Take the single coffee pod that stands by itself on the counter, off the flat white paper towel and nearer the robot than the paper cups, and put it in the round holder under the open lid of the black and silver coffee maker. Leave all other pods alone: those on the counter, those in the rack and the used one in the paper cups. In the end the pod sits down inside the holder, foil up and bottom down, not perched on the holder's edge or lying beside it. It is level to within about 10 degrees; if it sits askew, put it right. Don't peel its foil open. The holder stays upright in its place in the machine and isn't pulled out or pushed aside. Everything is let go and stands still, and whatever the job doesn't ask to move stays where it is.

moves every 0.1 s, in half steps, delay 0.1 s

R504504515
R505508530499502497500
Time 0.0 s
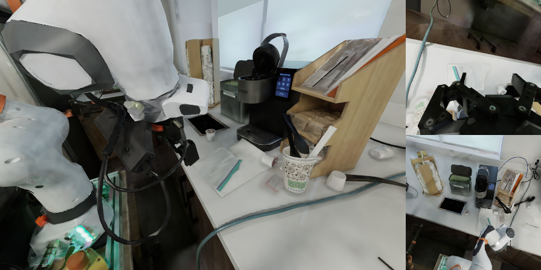C530 R476565340500591541435469570088e360473305

R512514555498502495500
R520518580497506492500
R521518582499506493500
R521520587498508490500
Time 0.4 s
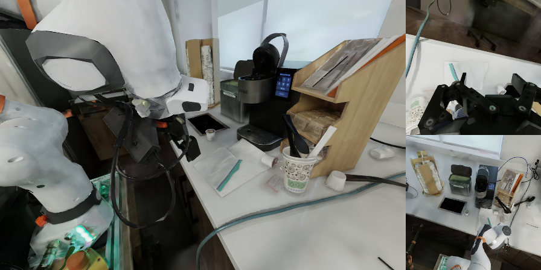C530 R477567348503592539434472570088e362473304

R523522588498508490500
R524524590499508488500
R525524593497510487500
R527524594497510487500
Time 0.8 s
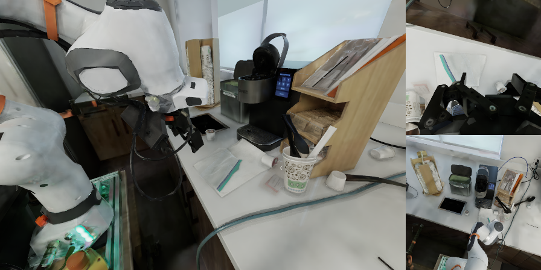C530 R479570360508592538434476572088e366471305

R525524593497510487500
R525524593497510487500
R527526594497510487500
R527526594497510487500
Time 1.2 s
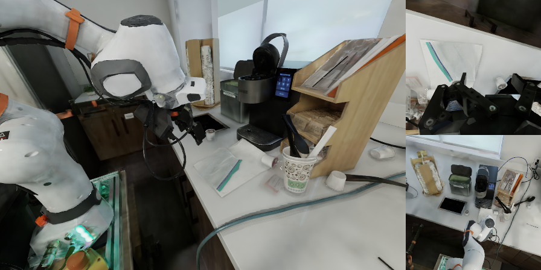C530 R483574375516592535435483574088e374467309

R527528594498510486500
R527528594496510485500
R528528592496510487500
R527528594497510487500
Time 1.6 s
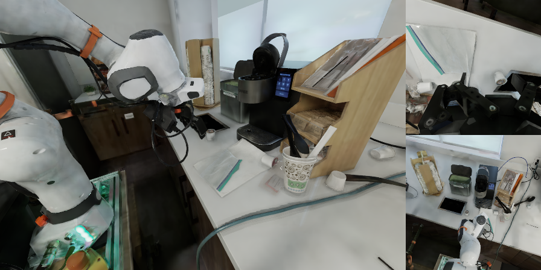C530 R485577389524591533437489577088e382464316

R530526596497510487500
R534524598499510488500
R536524601498510490500
R538524602496508489500
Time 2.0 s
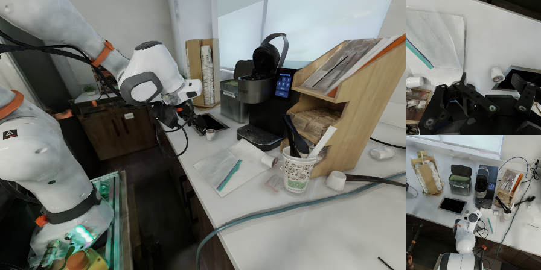C530 R486580400530590531439493579088e389461325

R541524597496508489500
R537520565497506492500
R536518558499506493500
R534514553499506493500
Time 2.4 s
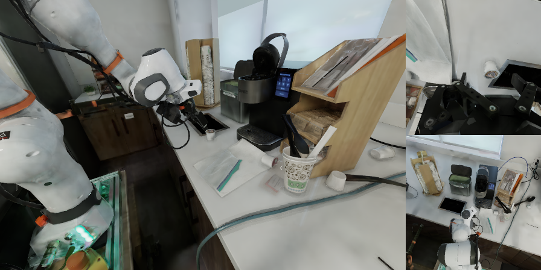C530 R489584414534590528441498581088e397461337

R532510552501504494500
R529508550501504494500
R527506545503504495500
R522504536
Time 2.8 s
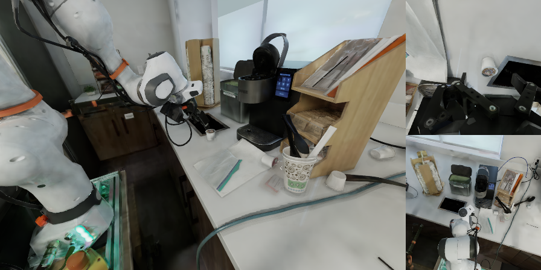C530 R491586420537589526442500581088e401462342

R521502530
R520500528
R518500527
R517500529
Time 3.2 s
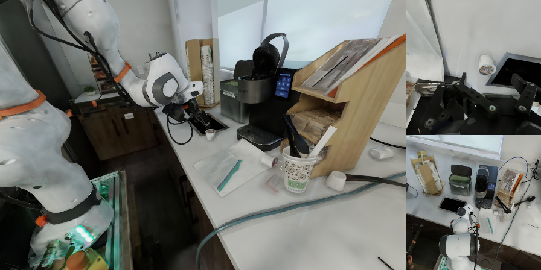C530 R492587423538589526443500582088e405462344

R517500529
R515500523
R514498516
R513496511
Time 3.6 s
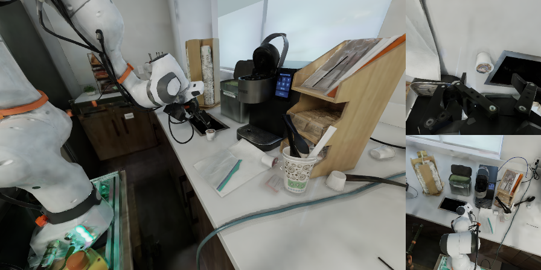C530 R493587426538589526443500582088e407463345

R512496508
R513494506
R511496505
R511496505
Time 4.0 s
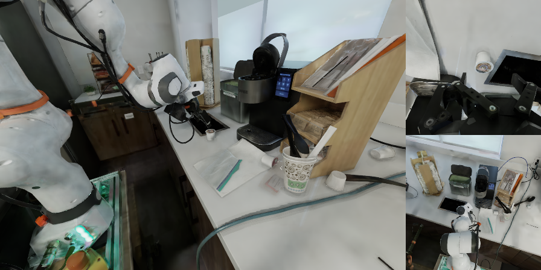C530 R493587426538589527443500582088e408463345

R506498505
R503500504
hold
hold
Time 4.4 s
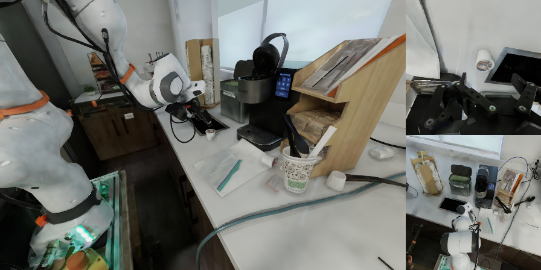C530 R494587427539588527443500582088e409463345

hold
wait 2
R504510502
R509522504
R518540509
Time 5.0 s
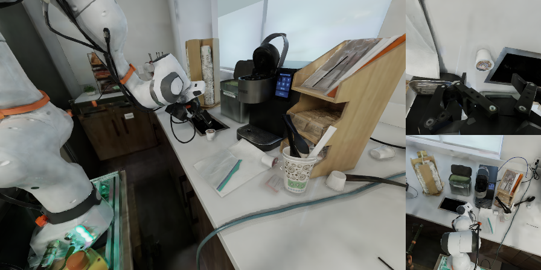C530 R494588427539588527443500582088e411464346

R522548513
R526550515
R524538514
R519532516
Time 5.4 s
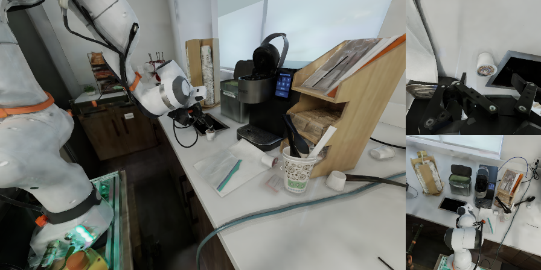C530 R497594428539588527443500582088e418466347

R516524517
R512520517
R511518514
R510514512
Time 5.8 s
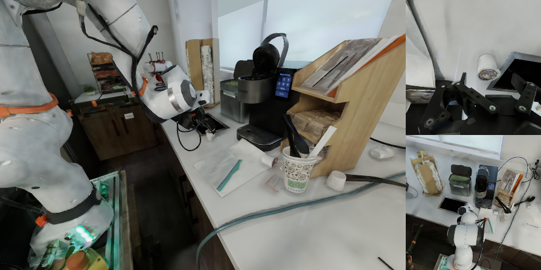C530 R498598429538588527443500582088e423468348

R511514510
R511512510
R507508508
R505506507
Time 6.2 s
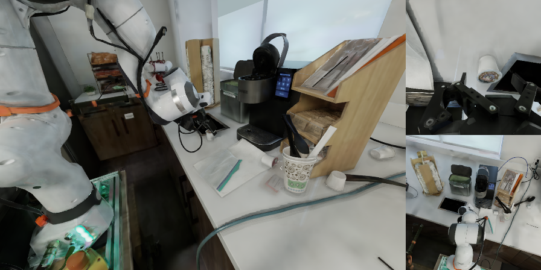C530 R499600430538588527443499582088e425469350

R505502507
R504500506
R504500506498498499486
R504500506498498499486
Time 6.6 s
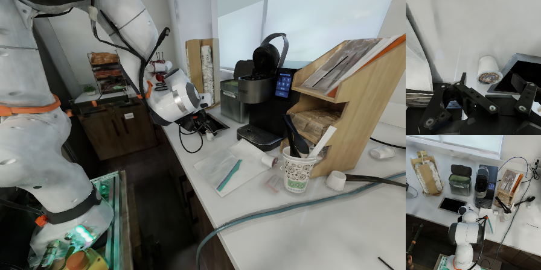C530 R500601430538588527443499582087e426470350

R504500504498500499474
R504502502498500499485
R502502501498500499460
R503502499500500500460
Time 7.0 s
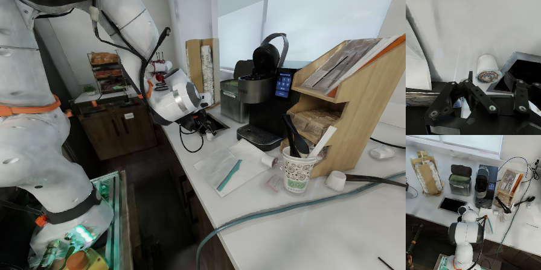C530 R500601431538588527443500582060e426470351

R501502498500500500460
R501502498500500500460
R499502497500500500460
R498502499500500500460
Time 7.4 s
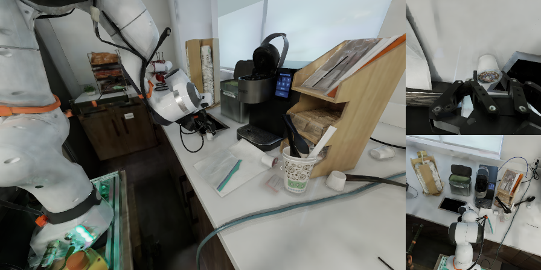C530 R500601431539588527443500582049e426470351

R498502499500500500460
R498484499
R501466498
R503428499
R502428492
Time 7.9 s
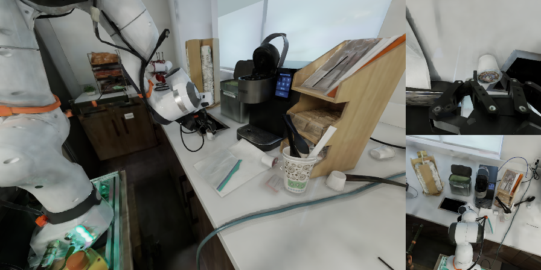C530 R501599432538588528443498582049e425469351

R497406479
R488426470492500498490
R488402465492502498490
R492380462491502500490
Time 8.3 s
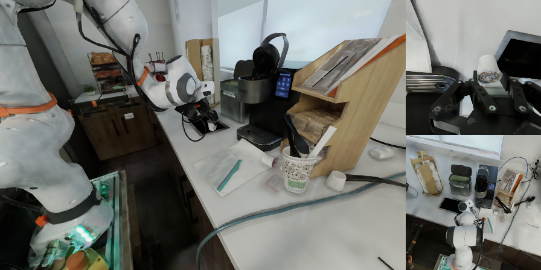C530 R503587435538587530443496582049e418466348

R499356462491502500490
R503342463492500498490
R506338470492500498490
R511340474
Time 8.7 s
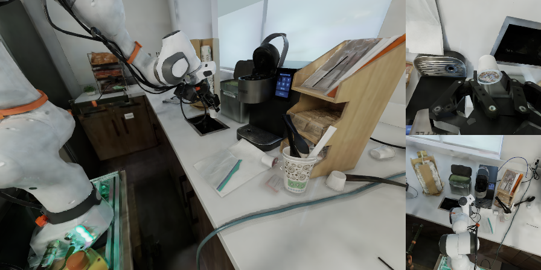C530 R506567432540587528445499583049e404462345

R522346475496500503490
R532352476
R546360476497500505490
R555366479499500506490
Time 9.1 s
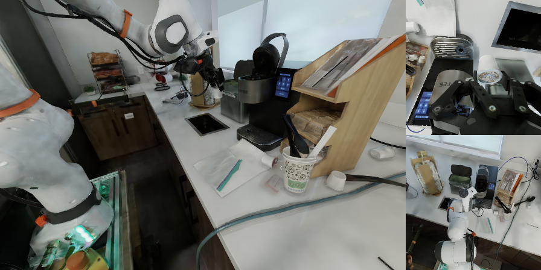C530 R512543428542587526446501584049e395461341

R572380478499500506490
R585390478501498507490
R585422482500496509490
R578450488500496509490
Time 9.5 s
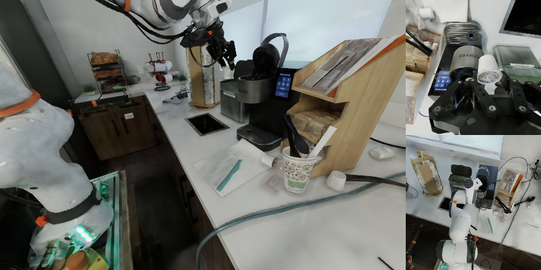C530 R524524423543587524448502586049e398461340

R563474496500494509490
R547484499499494506490
R535486502499494506490
R522486500499494506490
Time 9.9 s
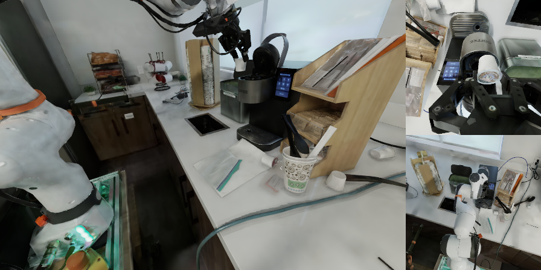C530 R534519421542587525449501586049e405462342

R516488499499494506490
R513490497498494504490
R513492497498494504490
R511494496498496504490
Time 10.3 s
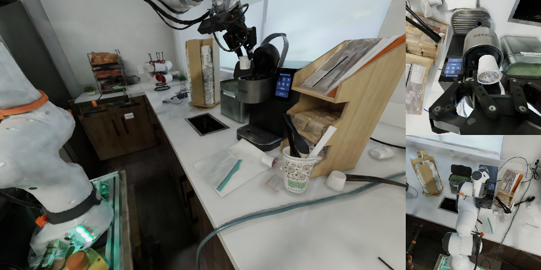C530 R538518421542587525448500586049e409463342

R512494495497496505490
R512494495497496505490
R507494495497494505490
R502496496498494504490
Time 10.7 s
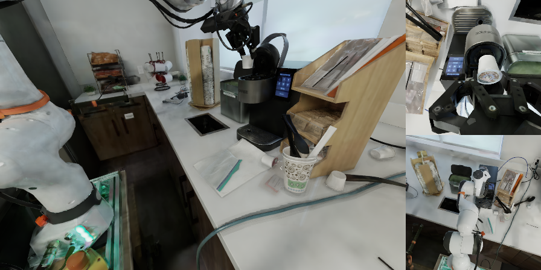C530 R541517420542587525449500586049e411463343

R496496498498494504490
R494496499498496504490
R494496499498496504490
R492496498498496504490
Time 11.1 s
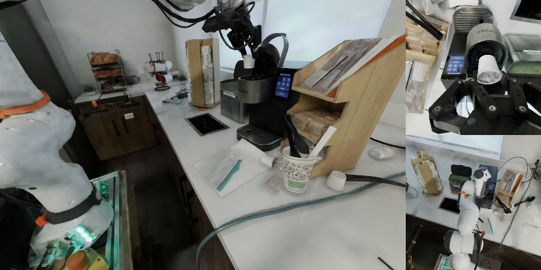C530 R541517420541588525448500586049e411463343

R494498499
R495498502
R496500504
R496500504
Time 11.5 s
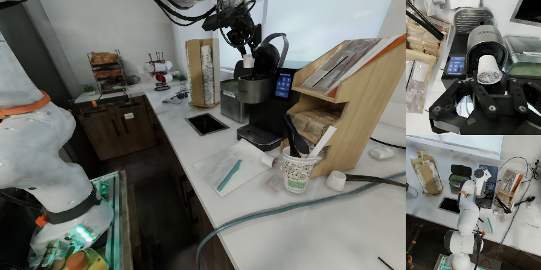C530 R541516419540588524447501585049e411463343

R498500504
R498500504
hold
hold
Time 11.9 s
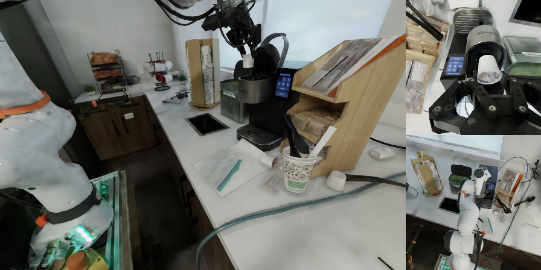C530 R540516420540588525447500585049e412463343

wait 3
R508506506
R518510513
R526516520
R532518525
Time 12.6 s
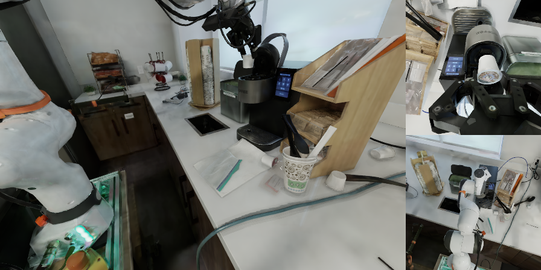C530 R541517421539588525447499585049e413464343

R537522525
R537526525
R530532520
R524536514498502495490
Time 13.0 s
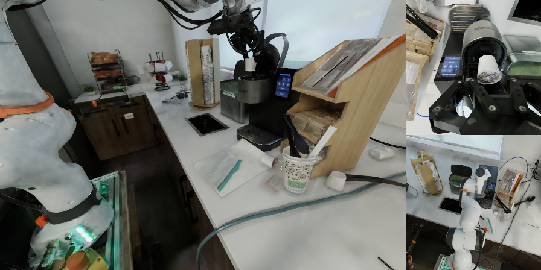C530 R544521424537589526446497584049e418465345

R520538510496502494490
R514540507497502492490
R511540505497502492490
R507540504497502492490
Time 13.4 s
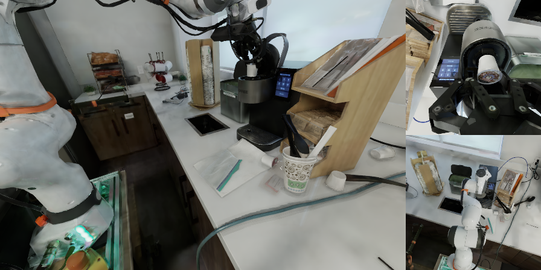C530 R547527425536590527446497584049e421467345

R504534502496502491490
R502528501496502489490
R502524501496502489490
R500522500498504490490
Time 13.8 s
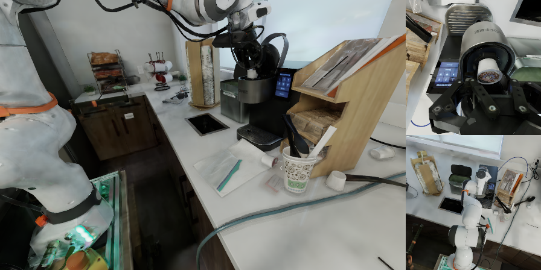C530 R547532425536589527445497584049e422467346

R501522498497504492490
R501522498497504492490
R501520498497504492490
R501516498497504492490
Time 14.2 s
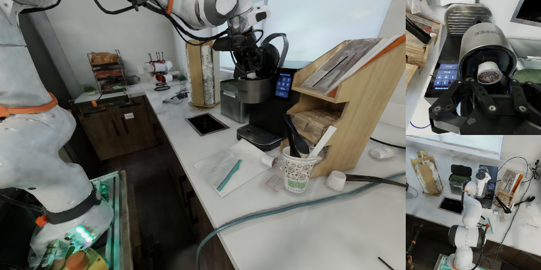C530 R547534425536589527445497584049e422467346

R501512498497504492490
R499510497497504492490
R499508497497504492490
R499506497497502492490
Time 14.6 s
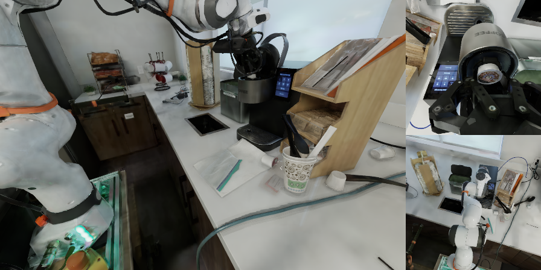C530 R547535426537589526446498584049e422467346

R497500496498502495490
R496496494
R496494491
R496494494
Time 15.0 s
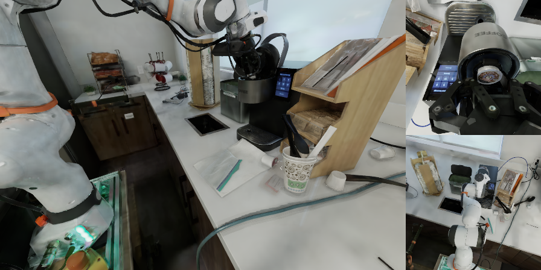C530 R547536426539588526446500584049e422467346

R497496496
hold
hold
hold
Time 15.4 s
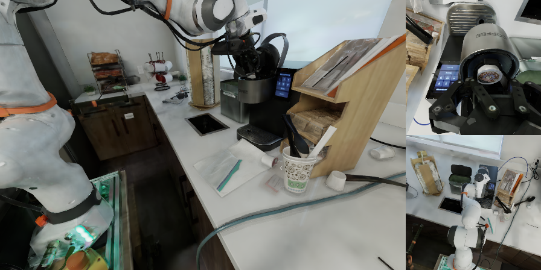C530 R547535425540588525447500585049e421467346

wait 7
R501502503500500500514
R501502503500500500514
R496490498500500500514
R491480496500500500509
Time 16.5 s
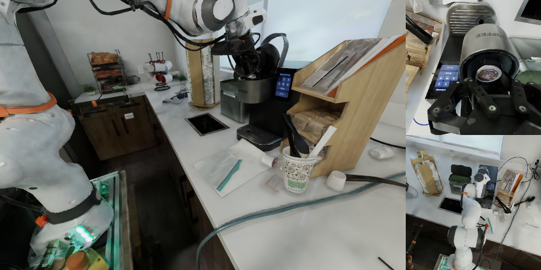C530 R547535425540588525447500585063e420466346

R478454487500500500507
R466432478500500500507
R447404467499500502518
R432386457500500504513
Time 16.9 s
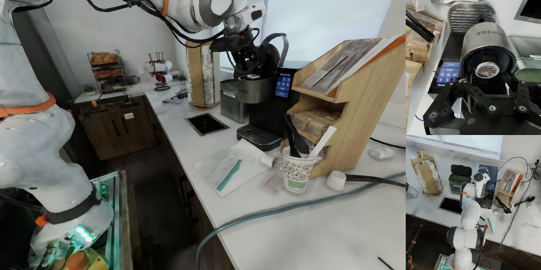C530 R546530424541588525447501585071e418466345

R429388458500500504516
R431396459502498505507
R444422469502496505505
R455446478502494505500
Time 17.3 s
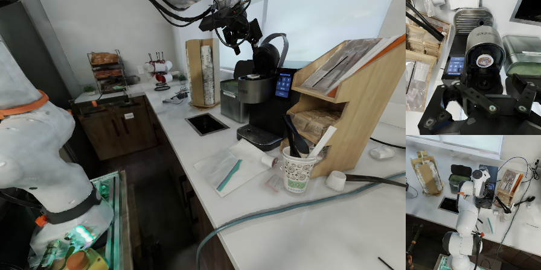C530 R538514419542588524449502586089e408463342

R469472487502494505500
R479488494502494505500
R484498496502494505500
R486500497502494505500
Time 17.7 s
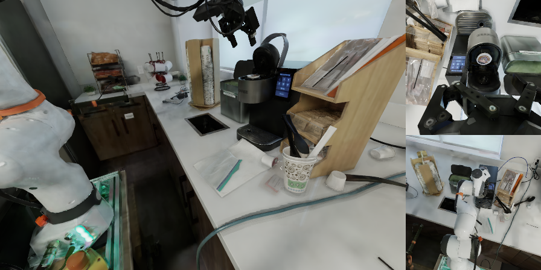C530 R535509417542587524449502586088e404462341

R485498499502494505500
R485496499502494505500
R487496498500496504500
R492494498
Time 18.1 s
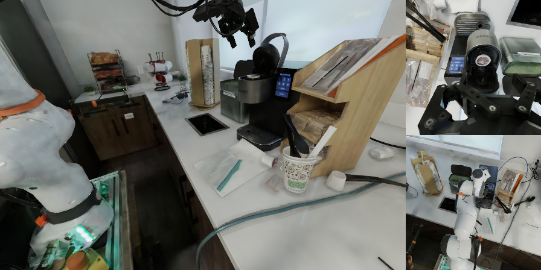C530 R534510416540588525447500585088e404462341

R496494500
hold
hold
hold
